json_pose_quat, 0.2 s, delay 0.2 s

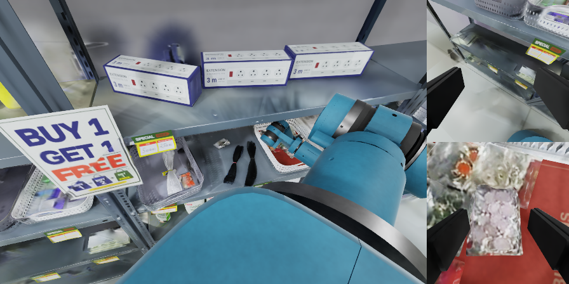R 182 -798 30, -17 -53 -83, -95 32 -1, 60. L 487 300 117, 78 0 -62, 0 -100 0, 72. Base. Head -49 46. Camera 40 -44 772, 46 -52 -72, -75 -66 0
{"right": {"position": [0.182, -0.798, 0.030], "rotation": [0.232, 0.556, -0.779, 0.174], "gripper": 0.060}, "left": {"position": [0.487, 0.300, 0.117], "rotation": [0.000, 0.901, -0.002, 0.435], "gripper": 0.072}, "base": [0.000, 0.000, 0.000], "head": [-0.855, 0.798]}

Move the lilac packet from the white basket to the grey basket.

{"right": {"position": [0.182, -0.799, 0.027], "rotation": [0.232, 0.555, -0.780, 0.174]}, "left": {"rotation": [0.001, 0.900, -0.002, 0.436]}, "head": [-0.852, 0.798]}
